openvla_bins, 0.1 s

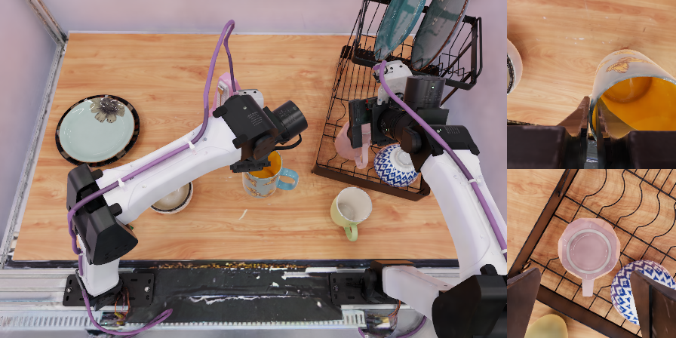R 263 -94 748, -17 -35 92, 97 -23 9, 85. L -21 -13 716, -15 -4 99, 99 -9 14, 6. Camera 819, 2 -37 -93

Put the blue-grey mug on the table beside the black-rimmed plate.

128 137 112 127 128 128 255 114 113 130 118 136 144 0
